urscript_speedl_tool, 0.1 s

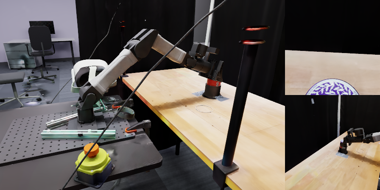R 388 305 993, 84 33 42, 45 -1 -89, 73. Camera 398, 0 37 93, 100 0 0

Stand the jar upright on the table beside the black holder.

speedl(in_tool([-0.001, 0.004, 0.000, 0.00, 0.00, 0.00]), a=5)
rq_move(7)
